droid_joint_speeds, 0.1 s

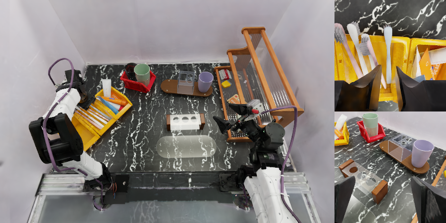R joints -5 27 16 15 -43 3, 244 -212 227, 79 61 5, 61 -79 0, 90. L joints 16 95 70 -36 -14 -41, 368 426 108, 40 36 -84, 83 -53 17, 18. Camera -123 11 849, 51 2 -86, 0 -100 -2

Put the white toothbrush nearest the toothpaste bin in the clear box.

[0.00, 0.00, 0.00, 0.00, 0.00, 0.00, 0.00, 0.03, 0.06, -0.04, 0.10, 0.03, 0.02, 0.79]
